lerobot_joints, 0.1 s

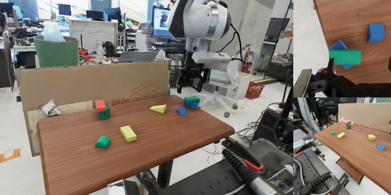R joints -1 43 -18 -100 18 142 -19, 632 -205 73, 2 -1 -100, 17 98 -1, 84. Camera 121 301 339, 78 -47 -40, -49 -87 8
{"j1.pos": -1.4, "j2.pos": 42.7, "j3.pos": -18.2, "j4.pos": -100.4, "j5.pos": 18.4, "j6.pos": 141.8, "j7.pos": -19.1, "grip.pos": 100}

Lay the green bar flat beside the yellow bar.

{"j1.pos": -3.2, "j2.pos": 44.6, "j3.pos": -17.8, "j4.pos": -96.8, "j5.pos": 18.4, "j6.pos": 139.0, "j7.pos": -20.3, "grip.pos": 100}
